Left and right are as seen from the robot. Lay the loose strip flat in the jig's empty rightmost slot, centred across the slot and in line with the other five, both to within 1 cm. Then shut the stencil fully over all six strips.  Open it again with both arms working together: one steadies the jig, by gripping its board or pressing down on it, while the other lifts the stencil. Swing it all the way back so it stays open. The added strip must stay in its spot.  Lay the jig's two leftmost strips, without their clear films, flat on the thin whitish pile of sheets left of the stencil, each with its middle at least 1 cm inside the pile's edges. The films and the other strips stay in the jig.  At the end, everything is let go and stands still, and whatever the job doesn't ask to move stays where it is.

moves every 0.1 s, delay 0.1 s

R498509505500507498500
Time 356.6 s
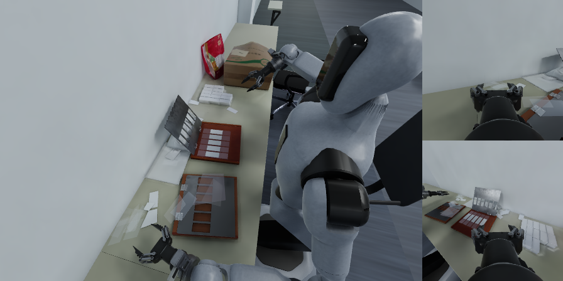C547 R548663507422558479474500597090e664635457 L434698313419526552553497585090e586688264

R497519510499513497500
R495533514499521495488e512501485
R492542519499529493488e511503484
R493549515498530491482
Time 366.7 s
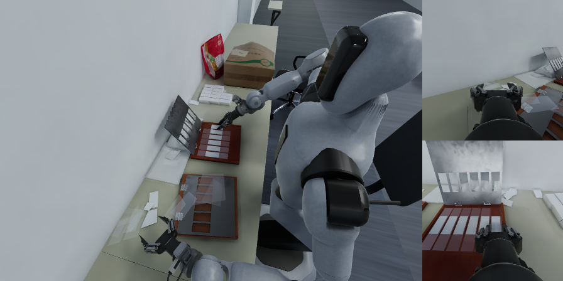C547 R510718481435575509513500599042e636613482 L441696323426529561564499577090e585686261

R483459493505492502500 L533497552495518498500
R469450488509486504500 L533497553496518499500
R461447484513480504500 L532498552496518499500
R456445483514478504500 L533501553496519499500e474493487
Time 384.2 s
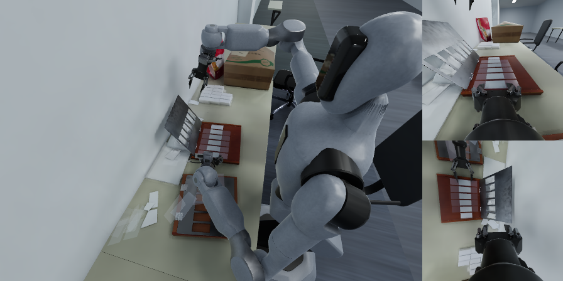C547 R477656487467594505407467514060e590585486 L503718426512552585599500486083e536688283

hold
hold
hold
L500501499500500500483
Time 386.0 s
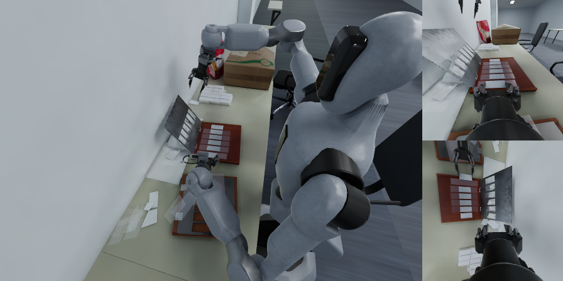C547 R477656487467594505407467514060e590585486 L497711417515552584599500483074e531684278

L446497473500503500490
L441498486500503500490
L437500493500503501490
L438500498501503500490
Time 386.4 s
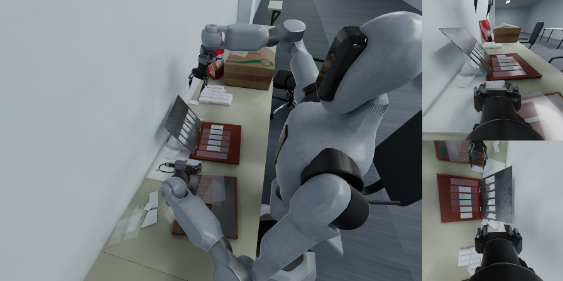C547 R477656487467594505407467514060e590585486 L475711407519553583597500478074e520677277

L439501499500503500490
L446507499500503500490
L453511499
L472518499
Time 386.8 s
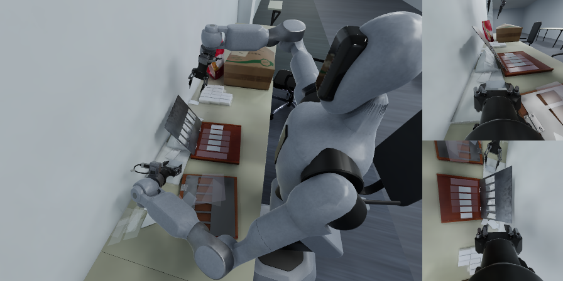C547 R477656487467594505407467514060e590585486 L452713406523552582596501473074e508669289

L486519501
L497513503e494494508
L500505503e494493503
hold
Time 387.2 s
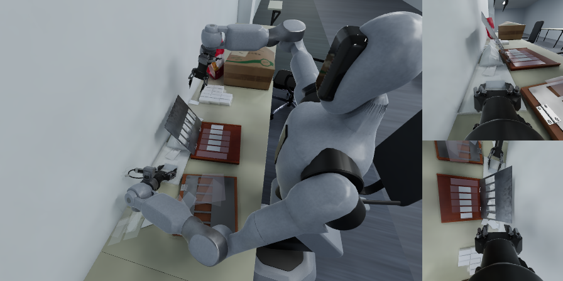C547 R477656487467594505407467514060e590585486 L446720406523552582596499473074e504666295

L500498502
L500498502
L500498502
L500498502
L500498502
L500498502
L500498501
L500498501
hold
L500499501500501500514
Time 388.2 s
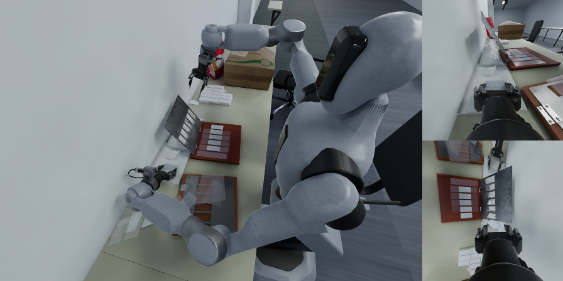C547 R477656487467594505407467514060e590585486 L446720406523552582596500473074e503665295

L501499501500501500509
L501500501500500500506
hold
hold
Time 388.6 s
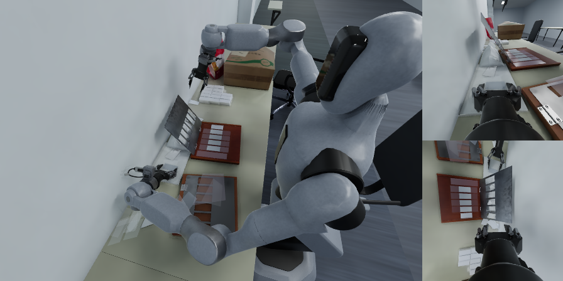C547 R477656487467594505407467514060e590585486 L446719406523552582596500472083e503665295

hold
L500495499
L500490499
L509480501
L518473502
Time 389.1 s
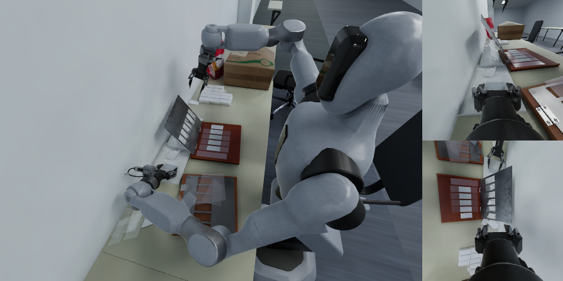C547 R477656487467594505407467514060e590585486 L447717406523553582596499473083e504665293

L539480504501498500500
L555490505501497500500
L567496505501499500500
L565492506501499501500
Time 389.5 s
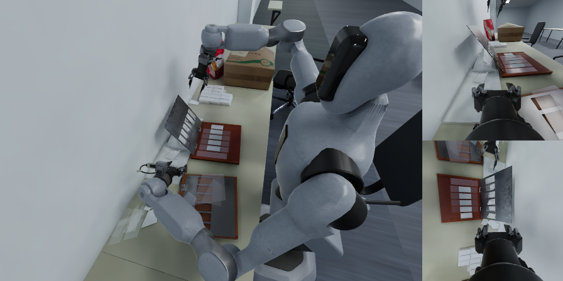C547 R477656487467594505407467514060e590585486 L463712407520553582597499477083e512671281

L562492511501498501500
L562494517501497501500
L556496530
L549498539501499500500
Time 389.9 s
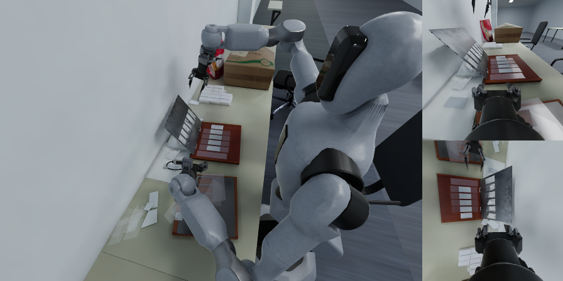C547 R477656487467594505407467514060e590585486 L486711412515553583598500482083e524678275

L540499549502499500500
L536501552501499499500
L525505543
L517509534
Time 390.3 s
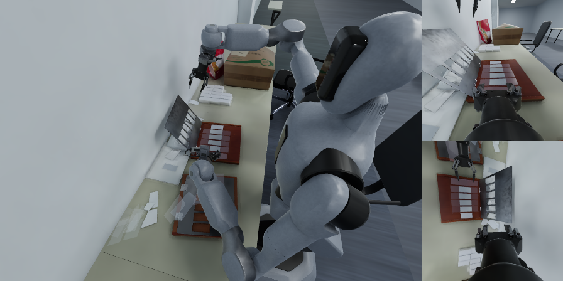C547 R477656487467594505407467514060e590585486 L501711431514552584599500484083e528685285

L507511520
L505508513e493497505
L500504505e492495499
L499502501
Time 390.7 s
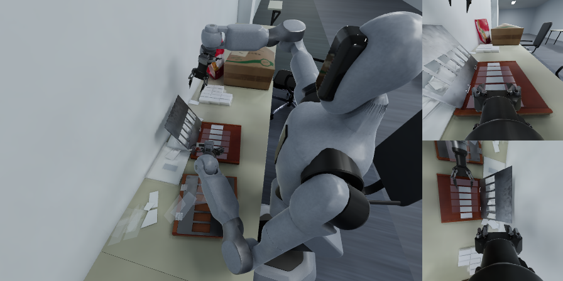C547 R477656487467594505407467514060e590585486 L505714439514552584599499484083e528686292

L498500500
hold
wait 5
L499503499500499501500
L499506499500498501500
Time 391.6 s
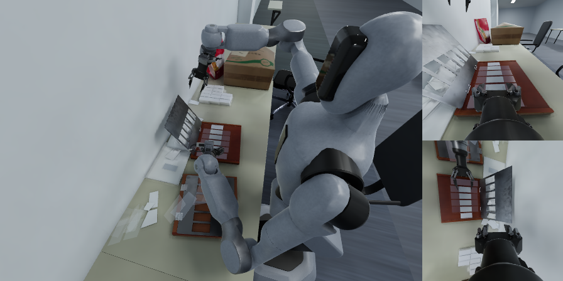C547 R477656487467594505407467514060e590585486 L504714439513552584599500485083e527685292

L501505499
L502504499
L501505498e494495494
L501507497e493494492
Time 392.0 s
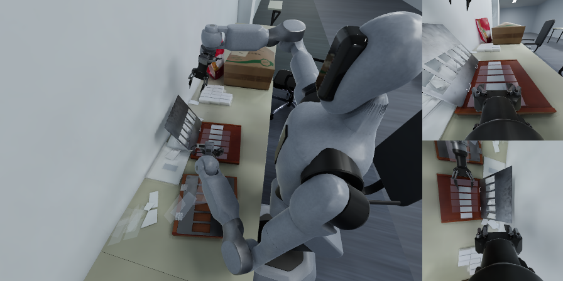C547 R477656487467594505407467514060e590585486 L504716439512552585599500486083e528686291

L499507497
L500506498
L500506497
L500508497
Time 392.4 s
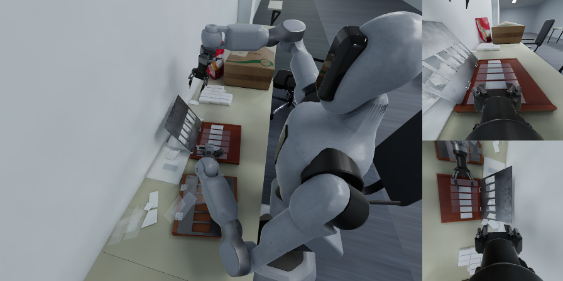C547 R477656487467594505407467514060e590585486 L504718438512552585599500486083e526684289

L501509496e496496494
L500500500500500500500
L500500500500500500500
hold
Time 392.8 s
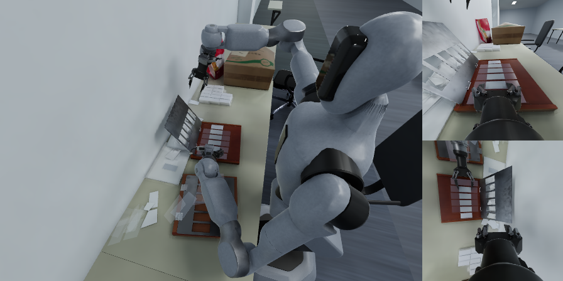C547 R477656487467594505407467514060e590585486 L504718438512551585599501486083e525683288

hold
L501501499500500500484
L500501498500500500484
L500501498500500500489
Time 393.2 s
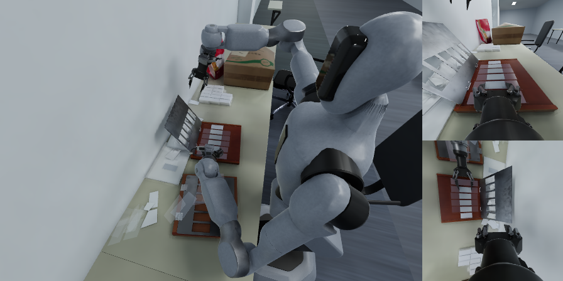C547 R477656487467594505407467514060e590585486 L504718438512550586599501486076e525683288

L500502499500500500493
L500501499499500500493
L500501499499500500493
hold
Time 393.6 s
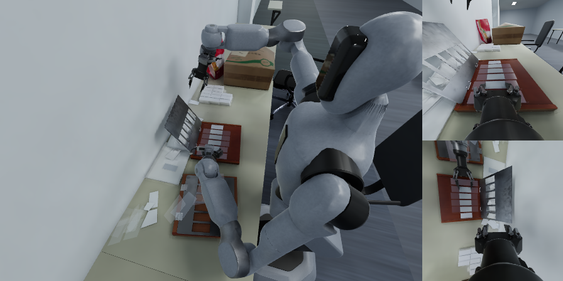C547 R477656487467594505407467514060e590585486 L504718438512551585599501486074e525683288

hold
hold
L500496500
L500491500
L497481495
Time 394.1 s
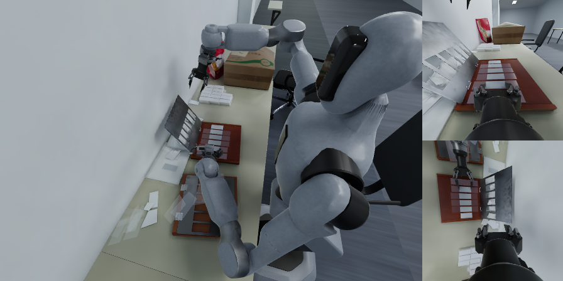C547 R477656487467594505407467514060e590585486 L504718438512552585599500486074e525683288

L494472491
L483476475502501500490
L477486460e488480464
L468494453501501501490e489478461
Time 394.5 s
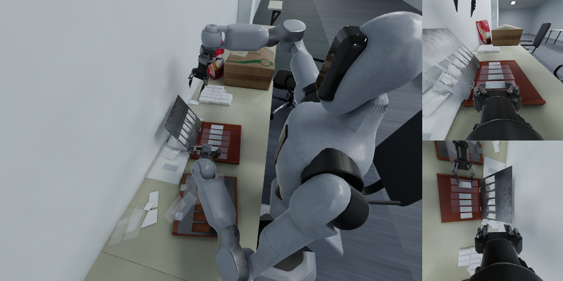C547 R477656487467594505407467514060e590585486 L500711429513551585599499485074e523680282

L470493456501503501490
L464494461501503500490
L456496464
L450497471500502501490
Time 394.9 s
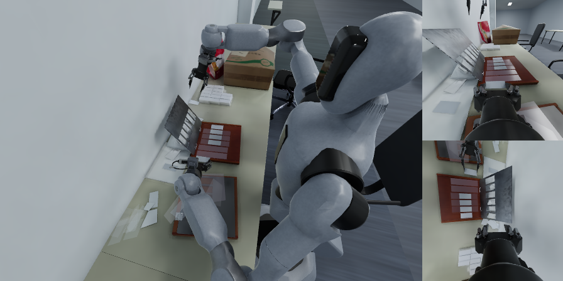C547 R477656487467594505407467514060e590585486 L487711411517551584598499481074e518672269

L447498476500503501490
L442498482500502501490
L443499484500502500490
L444499486500503500490
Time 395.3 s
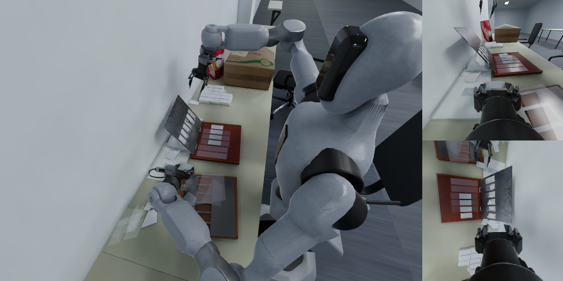C547 R477656487467594505407467514060e590585486 L467711401521552583597499476074e511665271

L443501485500502500490
L452507488500501501490
L462513490
L479517495
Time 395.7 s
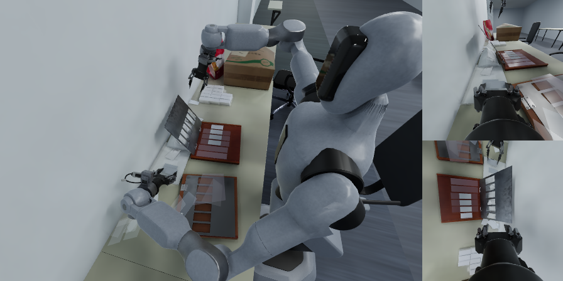C547 R477656487467594505407467514060e590585486 L447714395524553582596500472074e503660281

L488516499
L497511502
L499504503
L500499503
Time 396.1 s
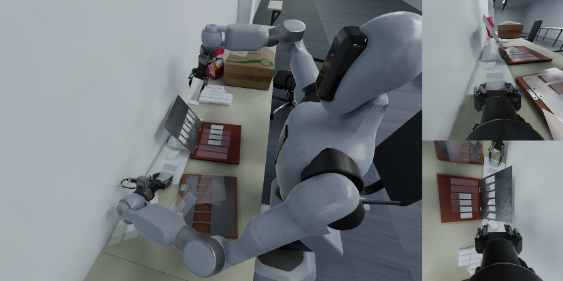C547 R477656487467594505407467514060e590585486 L443720393523553582596499473074e501660286

L500498503
L501498503
L501498503
L501498503
L501498503
L501498503
L501498503
L500499502
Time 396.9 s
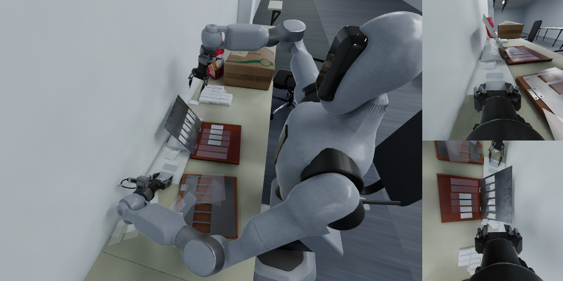C547 R477656487467594505407467514060e590585486 L443720393523553582596499473074e501660286

hold
hold
hold
hold
L500500500500501500514
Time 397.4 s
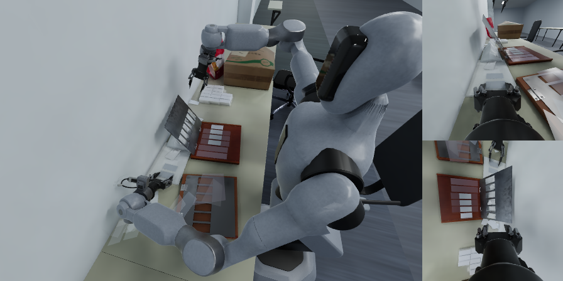C547 R477656487467594505407467514060e590585486 L443720394523553582596500473074e501660287

L500500500500501500513
L500499500500500500509
hold
hold
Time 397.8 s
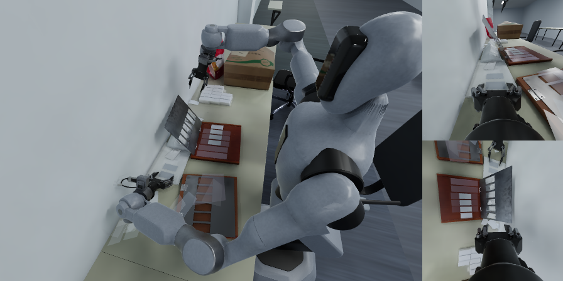C547 R477656487467594505407467514060e590585486 L443720394524552582596500472085e501659287

hold
hold
L500497499
L500492499
L500483498
